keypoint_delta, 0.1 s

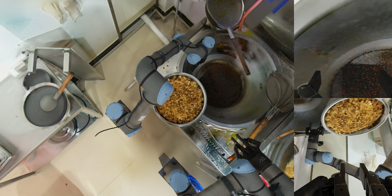R 438 891 -28, -44 53 72, -85 0 -52, 24. L 383 1307 502, -1 99 -15, 71 11 69, 87. Camera 1380, 0 98 19, 100 0 0

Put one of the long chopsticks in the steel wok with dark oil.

R500500500497500498504500503 L453457517502498515501503502
